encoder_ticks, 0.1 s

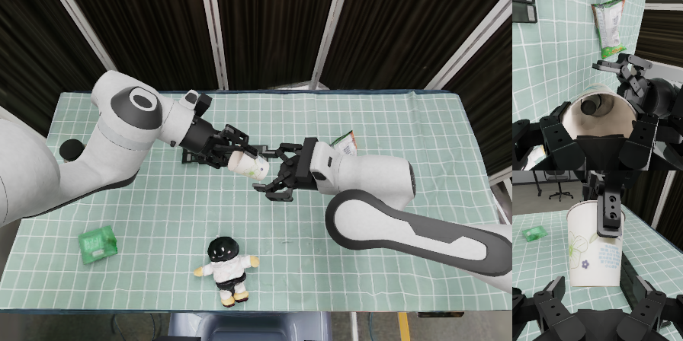R joints 106 -71 -106 -145 -21 173 -118, 506 -22 172, 22 86 -46, 97 -25 -1, 80. L joints 24 21 -31 -120 -52 116 -19, 516 18 208, -20 -81 -56, 11 -58 80, 63. Camera 239 -25 839, 37 2 -93, 3 -100 -1
3253,1243,838,402,1804,4015,705,80,2316,2282,1696,688,1460,3364,1827,63

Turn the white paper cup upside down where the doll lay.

3261,1253,836,407,1798,4015,714,80,2316,2282,1696,688,1460,3364,1827,63
